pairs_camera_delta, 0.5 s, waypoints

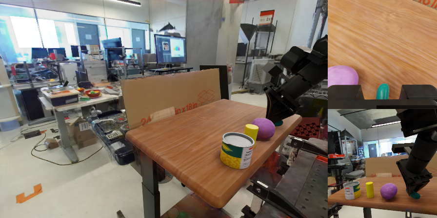R 349 41 523, -59 65 47, 33 -34 88, 15. Camera 240, -1 -94 -33

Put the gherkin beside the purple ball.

position x=+1 y=+9 z=-7 rotation rx=-0.2 ry=-0.6 rz=+0.0 grip=-15
